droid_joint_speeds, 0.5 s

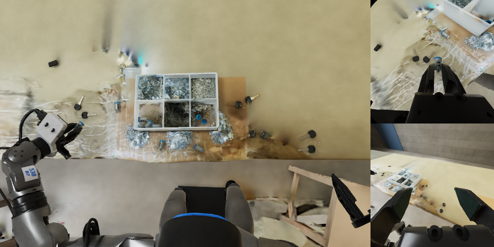R joints 38 -62 -109 -22 90 71 44, 166 -269 244, 88 40 -27, 41 -91 -1, 82. L joints -1 95 13 24 -46 17 -63, 280 348 59, 58 -38 -72, -64 -76 -12, 13. Camera 150 6 701, 21 6 -97, 1 -100 -6

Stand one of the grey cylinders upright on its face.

[0.00, 0.00, 0.00, 0.00, 0.00, 0.00, 0.00, 0.00, -1.64, -0.25, -1.08, 0.20, 1.20, 0.20, -0.52, 1.00]
